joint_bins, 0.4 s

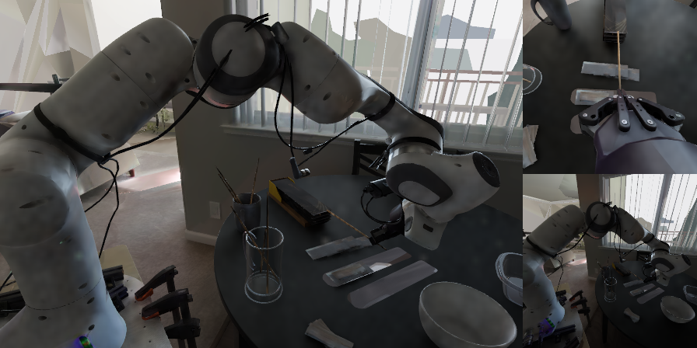R joints -4 52 -23 -82 57 108 47, 675 -119 90, 8 59 -81, 99 -12 1, 4. Camera 52 -504 562, 51 76 -39, 83 -56 1

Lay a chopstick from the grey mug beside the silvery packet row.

126 133 130 131 131 128 127 0
